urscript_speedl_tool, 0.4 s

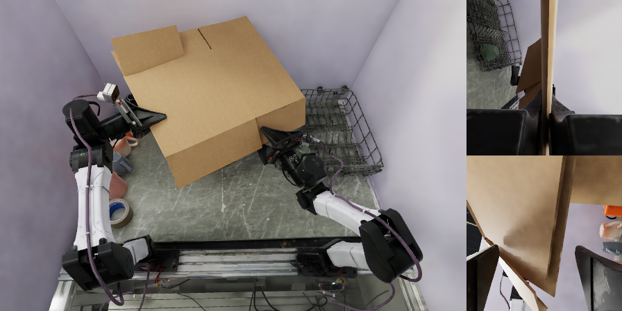R 92 656 503, -51 -19 84, -16 98 13, 90. L -200 536 484, 77 3 64, 19 -96 -18, 3. Camera 956, 0 83 55, 100 0 0

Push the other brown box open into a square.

speedl(in_tool([-0.005, -0.073, -0.051, -0.06, -0.01, 0.00]), a=5) # right
rq_move(60) # right
speedl(in_tool([0.001, 0.000, 0.000, 0.00, 0.00, 0.01]), a=5) # left
rq_move(255) # left
